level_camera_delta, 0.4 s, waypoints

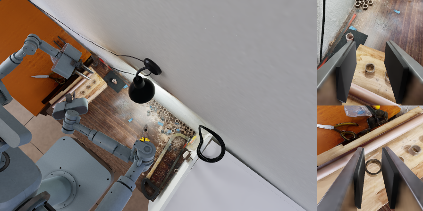R -434 1232 318, -23 71 67, 96 7 26, 19. L -349 1215 426, 66 69 -31, -35 -9 -93, 32. Camera 1382, 2 98 21, 100 -2 0

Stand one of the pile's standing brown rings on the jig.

R500512500500500500488 L500500500500500500499
